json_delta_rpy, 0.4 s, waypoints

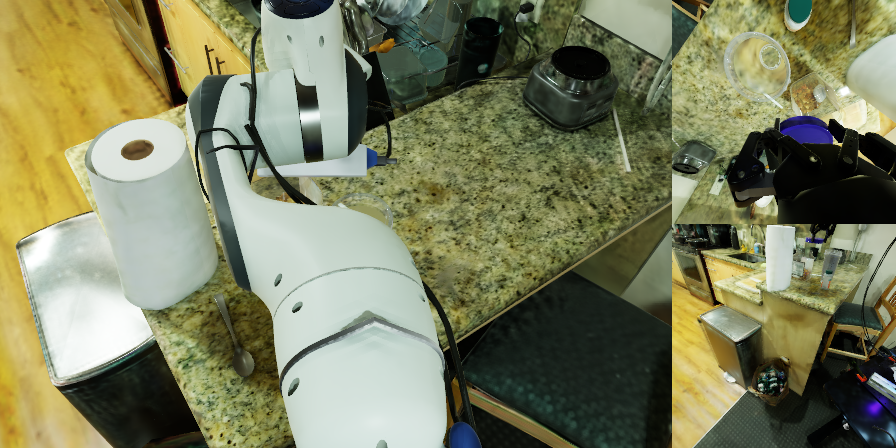R 771 5 221, 30 -1 -95, 9 100 2, 84. Camera 155 9 824, 64 -4 -77, -7 -100 -1

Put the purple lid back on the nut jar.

{"arm": {"position": {"x": -9.1, "y": 47.1, "z": -4.5}, "rotation": {"roll": -0.6, "pitch": 0.9, "yaw": 2.6}, "grip": 0.80}}
